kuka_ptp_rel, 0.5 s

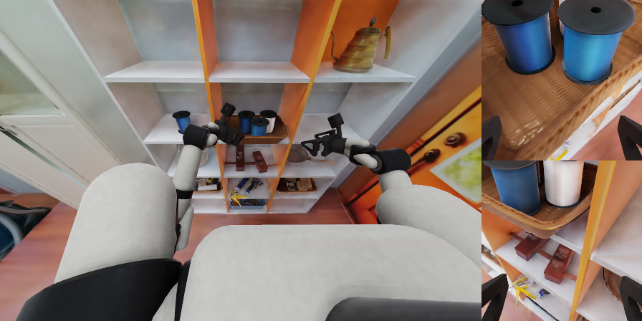R joints 18 38 32 -144 34 50 -37, 522 -237 -203, 77 51 -37, 55 -83 0, 89. L joints -2 18 -5 -140 1 68 -35, 575 85 -200, 70 -53 -48, -62 -79 -2, 89. Torso joints 638. Base. Camera 62 62 148, 70 0 -72, 0 -100 0

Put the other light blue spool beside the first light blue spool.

R: GRIP(88.8)
L: PTP_REL {A1 9.43, A2 -24.80, A3 -25.87, A4 -0.10, A5 -14.94, A6 8.35, A7 37.71}
L: GRIP(90.0)
SET_base({forward 0.0, left 0.0, turn_left -0.02})
